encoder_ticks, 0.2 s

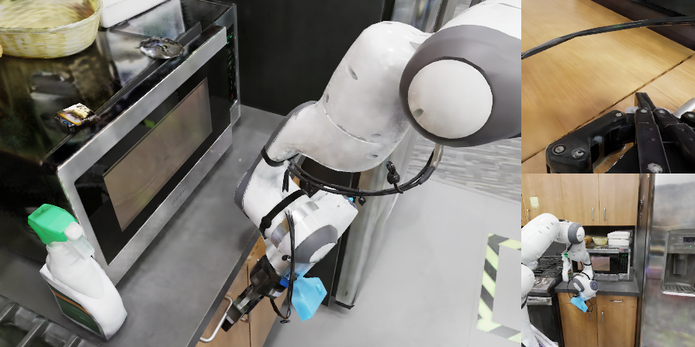R joints 6 54 8 -112 97 144 -99, 513 239 -121, 13 69 -71, -32 71 63, 0. Camera 145 453 705, 56 -45 -70, -63 -78 0
2118,2661,2140,774,3152,3689,919,0

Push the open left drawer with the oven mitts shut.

2093,2609,2144,704,3221,3683,854,0
